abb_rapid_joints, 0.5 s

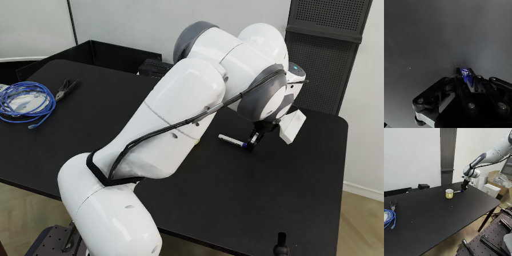R joints -38 45 21 -101 2 141 -102, 626 -160 21, 5 25 -97, -98 21 0, 17. Camera -364 -272 922, 73 24 -64, 31 -95 0
MoveAbsJ [-37.6,45.2,21.0,-100.9,1.8,141.4,-101.6], vmax, fine, tool0;
g_MoveTo 17.4;

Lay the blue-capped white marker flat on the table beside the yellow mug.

MoveAbsJ [-37.2,45.1,20.5,-100.9,1.6,141.3,-101.3], vmax, fine, tool0;
g_MoveTo 35.5;
